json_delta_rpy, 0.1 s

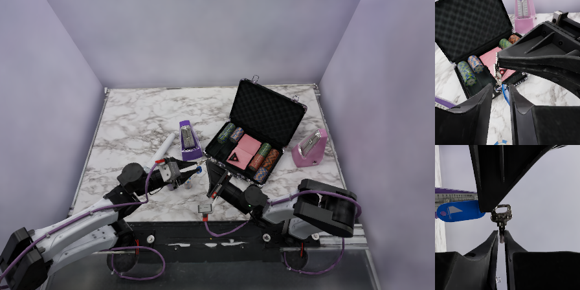R 203 -8 219, 56 81 20, -19 -11 98, 7. L 196 35 216, 39 -92 -1, -90 -38 -21, 19. Camera -124 -47 905, 50 1 -86, -2 -100 -2

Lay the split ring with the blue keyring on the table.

{"right": {"position": {"x": -0.3, "y": 0.1, "z": -0.4}, "grip": 0.00}, "left": {"position": {"x": 0.5, "y": 0.2, "z": 0.3}, "rotation": {"roll": -1.5, "pitch": 3.7, "yaw": 0.0}, "grip": 0.07}}
